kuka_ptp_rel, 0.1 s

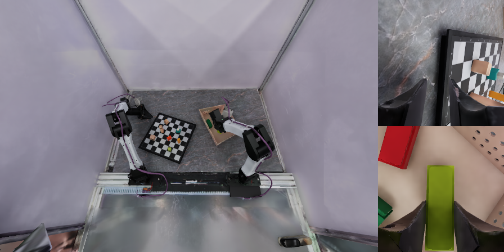R joints 27 100 57 -24 35 48, 352 -204 46, 55 -34 -76, -49 -87 4, 31. L joints 20 140 106 -53 58 19, 455 324 36, 32 -79 -53, -16 -59 79, 26. Camera -157 4 982, 49 3 -87, 1 -100 -3

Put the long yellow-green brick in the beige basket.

R: PTP_REL {A1 0.01, A2 -0.04, A3 0.16, A4 -0.30, A5 -0.03, A6 0.06}
R: GRIP(0.0)
L: PTP_REL {A1 0.01, A2 -0.08, A3 -0.04, A4 -0.04, A5 0.00, A6 0.11}
L: GRIP(24.7)
